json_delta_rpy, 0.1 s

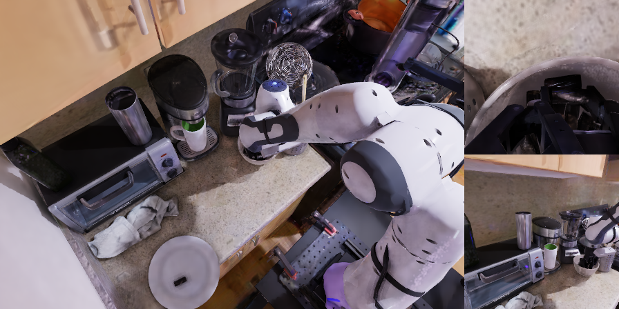R 490 -116 32, -7 11 -99, 34 94 8, 43. Camera 202 303 1006, 33 -32 -89, -70 -72 0

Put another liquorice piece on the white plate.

{"arm": {"position": {"x": -0.5, "y": 0.2, "z": -0.3}, "rotation": {"roll": 0.1, "pitch": 0.2, "yaw": 0.1}, "grip": 0.03}}
